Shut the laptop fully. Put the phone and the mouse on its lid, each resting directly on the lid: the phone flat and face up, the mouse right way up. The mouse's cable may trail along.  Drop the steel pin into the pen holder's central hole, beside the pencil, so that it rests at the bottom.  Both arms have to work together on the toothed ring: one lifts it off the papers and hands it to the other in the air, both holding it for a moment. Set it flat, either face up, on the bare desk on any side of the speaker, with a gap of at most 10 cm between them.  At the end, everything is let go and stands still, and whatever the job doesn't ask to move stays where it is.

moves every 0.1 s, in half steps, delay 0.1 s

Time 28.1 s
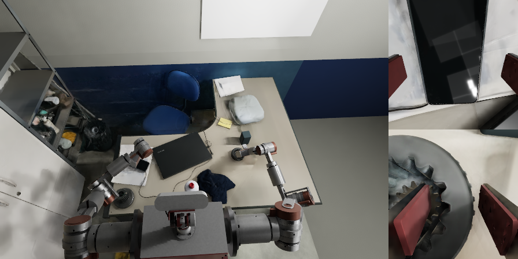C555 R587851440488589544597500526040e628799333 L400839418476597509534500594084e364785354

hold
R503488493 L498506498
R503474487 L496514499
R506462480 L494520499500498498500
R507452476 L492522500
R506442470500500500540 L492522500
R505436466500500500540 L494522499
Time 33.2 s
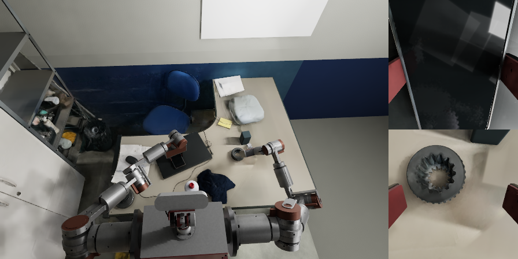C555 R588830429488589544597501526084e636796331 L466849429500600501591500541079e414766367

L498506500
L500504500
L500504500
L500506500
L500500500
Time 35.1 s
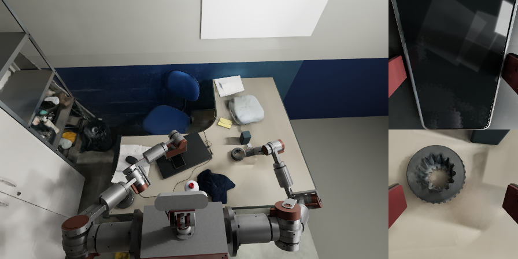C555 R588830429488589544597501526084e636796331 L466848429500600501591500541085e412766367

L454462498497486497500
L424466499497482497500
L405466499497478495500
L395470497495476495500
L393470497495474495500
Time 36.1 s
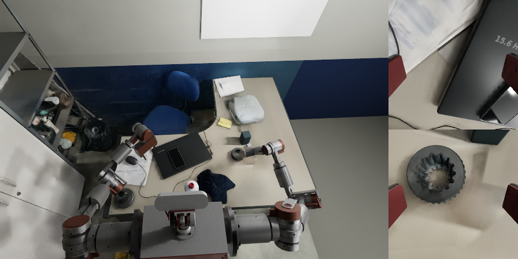C555 R588830429488589544597501526084e636796331 L419834428509599495568497574085e372776363

L388508496495478495500
L390508496493478495500
L394506495493478497500
L413506497496482499500
L430506497498486498500
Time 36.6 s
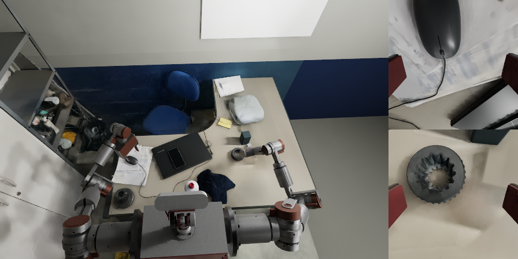C555 R588830429488589544597501526084e636796331 L390836427514599492551500586085e356777357

L465502500500492498500
L492500500
hold
hold
hold
L506512499500502500492
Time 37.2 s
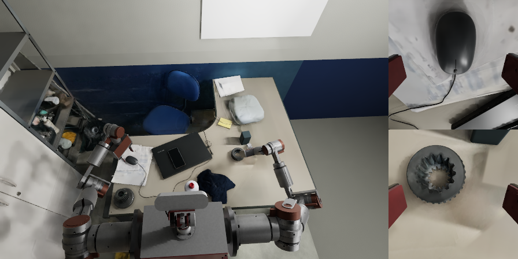C555 R588830429488589544597501526084e636796331 L383837427515599492546500589085e352777355

L509524496500502500492
L513534495
L513542495
L511538495
L507534496
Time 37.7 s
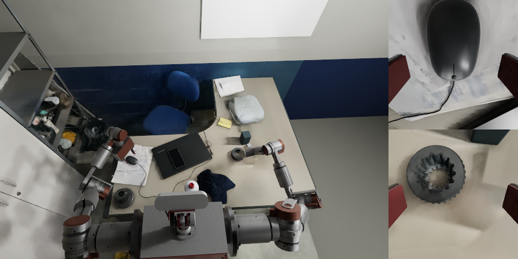C555 R588830429488589544597501526084e636796331 L386845426515599492547500588078e353780354

L504528499
L500524500
L500520500
L500516500
L500508500
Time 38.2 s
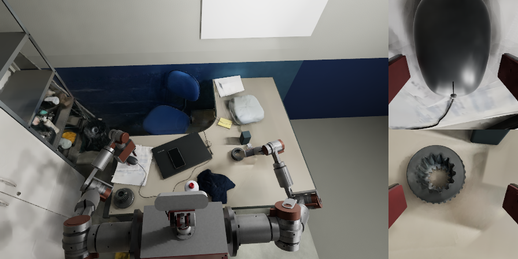C555 R588830429488589544597501526084e636796331 L386851426515599492547500588078e355781353

hold
L500500500500502500460
L500500500500502500460
L500500500500500500460
L500500500500500500460
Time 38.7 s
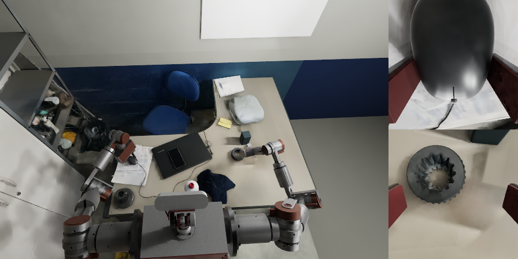C555 R588830429488589544597501526084e636796331 L386852425515599492548500588056e355782353

L500500500500500500460
L500500500500500500460
L502488500500502500490
L506476501
L520462500500508500490
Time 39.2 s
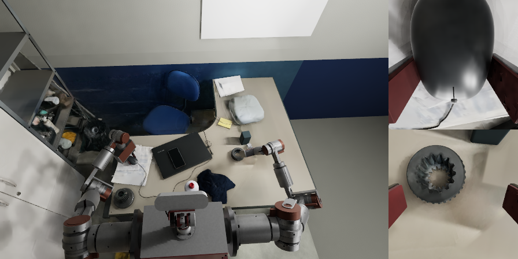C555 R588830429488589544597501526084e636796331 L387850425515599492548500588056e356781354

L533450499500514500490
L553454498500522500490
L569460499500528500490
L582474498500530500490
L589488496500532500490
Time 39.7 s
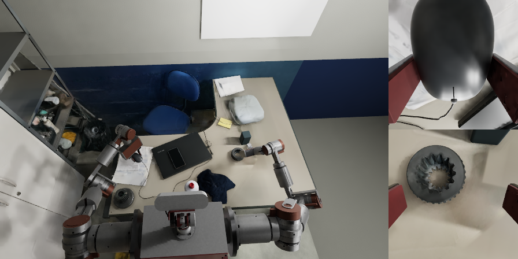C555 R588830429488589544597501526084e636796331 L400839425513599489564500577056e361777359

L593496495500534500490
L594500497500534500490
L594502497500534500490
L593502495500534500490
L585508497500526500490
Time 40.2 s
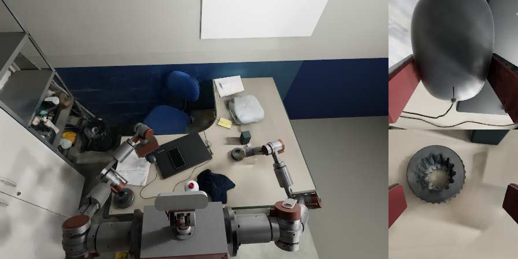C555 R588830429488589544597501526084e636796331 L425839423509598485585500552056e377773365

L580516499500518500490
L561524497500510500490
L545530498
L524526499
L514520499
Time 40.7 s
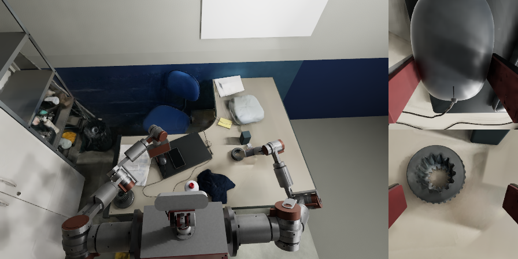C555 R588830429488589544597501526084e636796331 L442845423507598484591500541056e391771367

L506510501
hold
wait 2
L500502500
L500504500
L500506498
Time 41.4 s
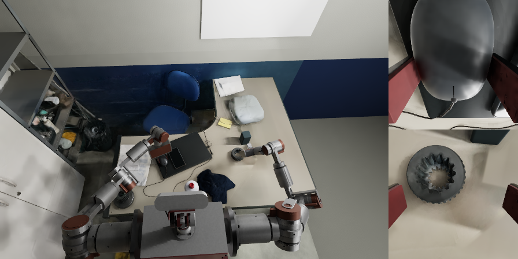C555 R588830429488589544597501526084e636796331 L443847423507599484591500542056e393771367

L500504500
L500504500
L500504500
L500504500e491494504
L500504500e491492504
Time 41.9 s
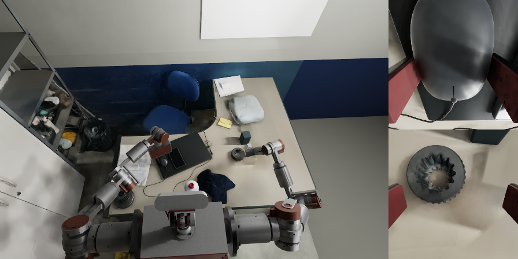C555 R588830429488589544597501526084e636796331 L443848423507598484591500541056e393771367

L498504500
L500504500
L500504500
L500506500
L500500500
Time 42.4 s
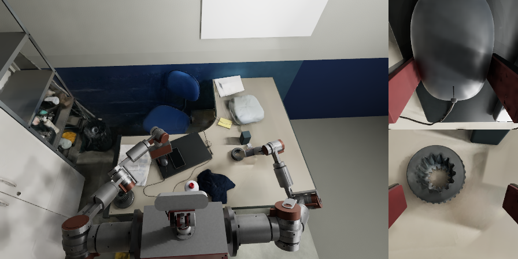C555 R588830429488589544597501526084e636796331 L443849423507599484591500541056e392770368

L500500500
L500502498
L500498498
L498496500
hold
hold
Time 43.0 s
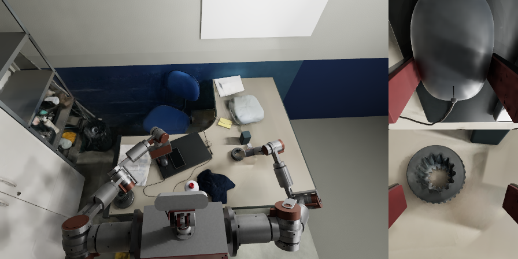C555 R588830429488589544597501526084e636796331 L443849423507599484591500541056e392771368

L500502500500500500514
L500500500500500500513
L500500500500500500507
hold
hold
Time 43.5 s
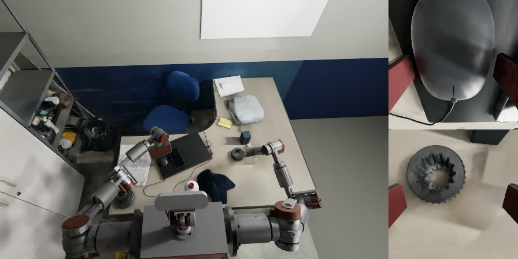C555 R588830429488589544597501526084e636796331 L443849423507599484591500541070e392770368

hold
L498484502
L497468505
L489450507500500500515
L479436507500500500515
L464428504
L455422502
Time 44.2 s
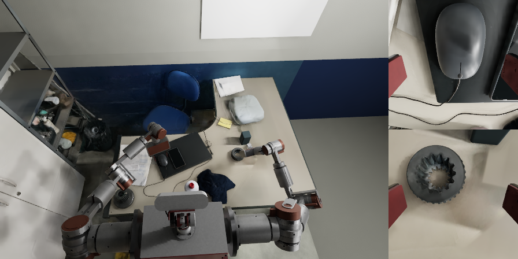C555 R588830429488589544597501526084e636796331 L439836424507598484591500541084e388767370

L457434501
L461446501
L479472499
L496494501
hold
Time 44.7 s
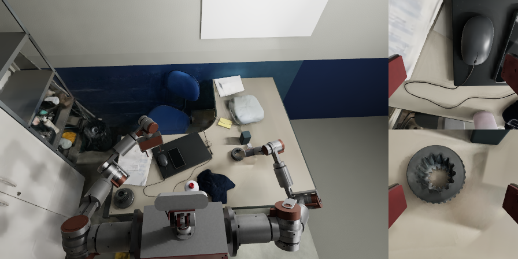C555 R588830429488589544597501526084e636796331 L430823424507599484591500541084e380764371

hold
hold
hold
hold
hold
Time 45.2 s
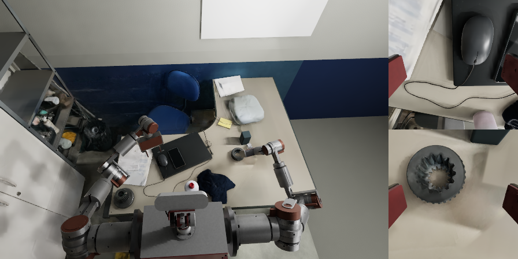C555 R588830429488589544597501526084e636796331 L430823424507599484591500541084e380764371

hold
hold
hold
hold
hold
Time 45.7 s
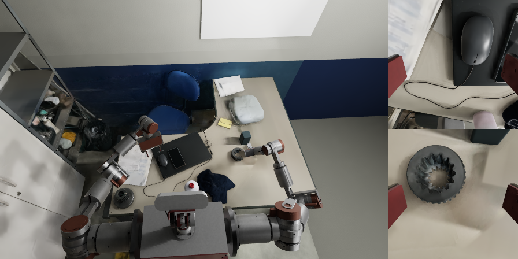C555 R588830429488589544597501526084e636796331 L431823424507599484591500541084e380764371

hold
hold
hold
hold
hold
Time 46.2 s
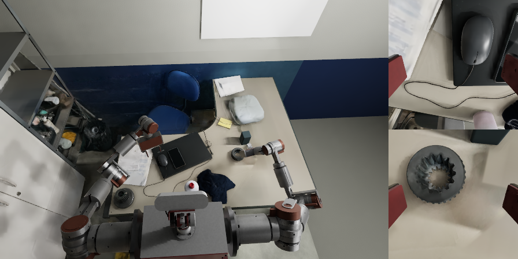C555 R588830429488589544597501526084e636796331 L431823424507599484591500541084e380764371

done
